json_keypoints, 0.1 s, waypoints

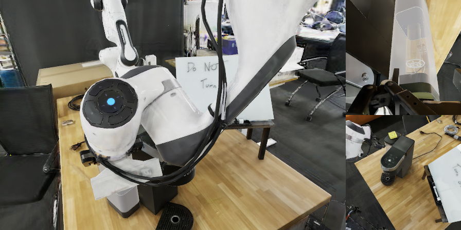R 657 191 293, 60 -26 -76, 38 93 -1, 77. Camera 217 403 669, 61 -63 -48, -73 -68 -4
{"arm": {"points": [584.5, 221.9, 383.5, 638.7, 146.5, 293.5, 675.0, 235.9, 292.2]}}

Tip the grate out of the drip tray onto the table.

{"arm": {"points": [566.9, 216.4, 372.5, 619.8, 144.8, 280.3, 655.0, 228.0, 280.1]}}
